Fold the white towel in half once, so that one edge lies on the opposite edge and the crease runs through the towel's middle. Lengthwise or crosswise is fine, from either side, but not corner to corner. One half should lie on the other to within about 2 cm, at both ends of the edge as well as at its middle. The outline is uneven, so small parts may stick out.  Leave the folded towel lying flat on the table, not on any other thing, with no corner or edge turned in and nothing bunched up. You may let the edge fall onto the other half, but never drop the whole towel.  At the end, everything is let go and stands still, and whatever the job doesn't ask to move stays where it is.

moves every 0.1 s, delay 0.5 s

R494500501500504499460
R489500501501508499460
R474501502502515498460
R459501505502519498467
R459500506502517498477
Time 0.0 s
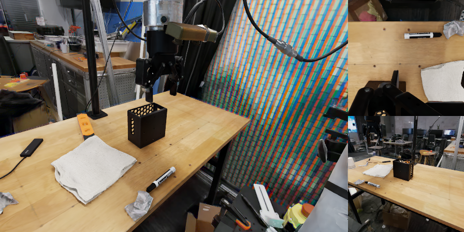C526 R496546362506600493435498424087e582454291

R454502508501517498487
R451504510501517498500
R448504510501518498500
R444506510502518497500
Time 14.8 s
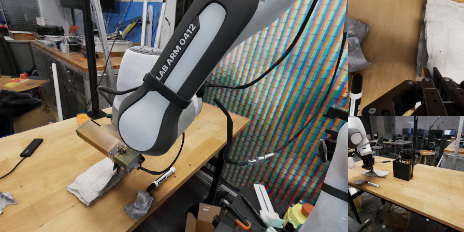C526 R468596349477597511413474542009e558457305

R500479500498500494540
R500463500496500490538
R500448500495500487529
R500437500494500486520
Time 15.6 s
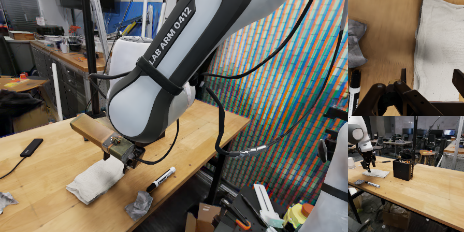C526 R467590349484598508411482543077e561457303

R504487499498501495500
R505495499499501496500
R506499499499501497500
R505499499499501497500
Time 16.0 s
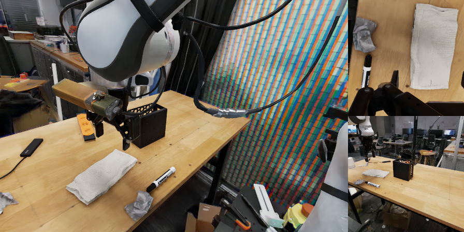C526 R465572350495600502410495543087e565455301

R505499499
R503499500
R502499501
hold
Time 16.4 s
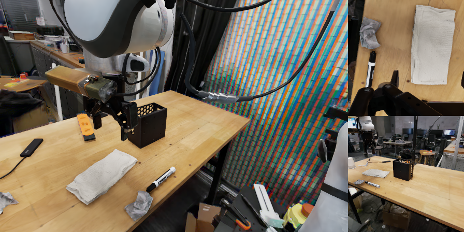C526 R465569350498600501410498543087e565455301

hold
hold
hold
hold
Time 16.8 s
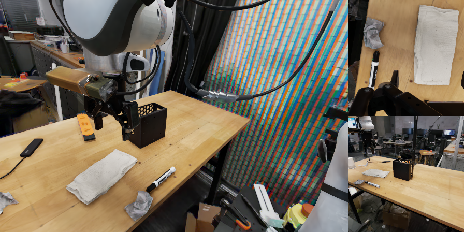C526 R466569349500600500410500543087e565455301

hold
hold
hold
hold
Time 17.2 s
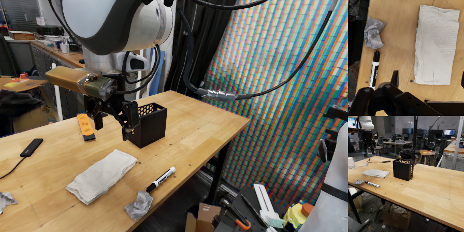C526 R466569349500600500410500544087e565455301

hold
hold
hold
hold
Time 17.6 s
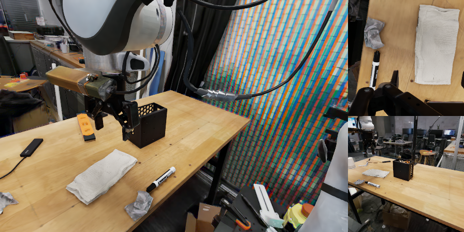C526 R466569349500600500410500544087e565455301

hold
hold
hold
hold
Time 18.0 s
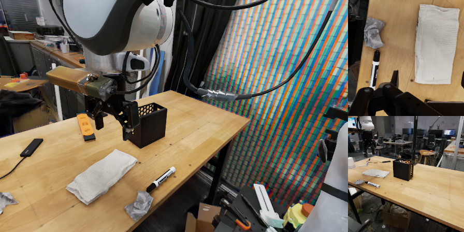C526 R466569349500600500410500544087e565455301

hold
hold
hold
hold
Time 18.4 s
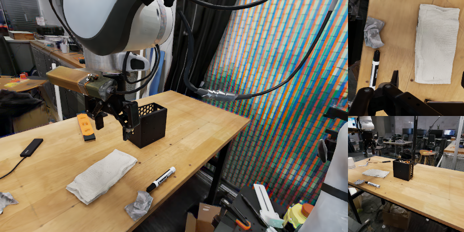C526 R466569350500600500410500544087e565455301

done
